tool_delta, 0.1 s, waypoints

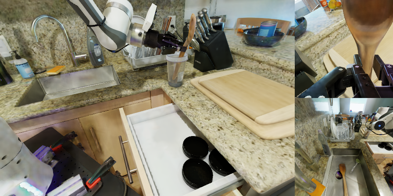R 140 164 628, 95 29 -9, -19 36 -91, 25. Camera 522, -4 55 84, 100 7 0

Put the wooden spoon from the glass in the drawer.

R530496489499499499476
